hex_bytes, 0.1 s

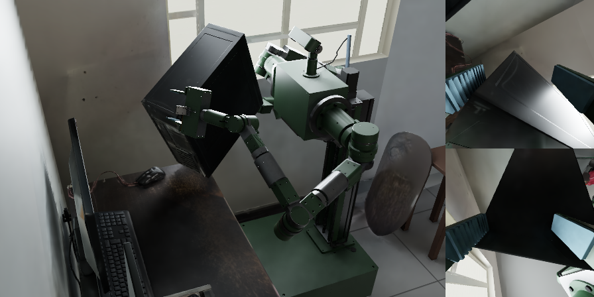R 77 1026 1865, -66 -34 -67, 68 10 -73, 86. L -169 775 1392, -73 14 67, 16 -91 37, 86. Camera 1201, 0 56 83, 100 0 0

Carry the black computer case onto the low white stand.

7FD8037F881D8047F400E7FC80C811800800800001
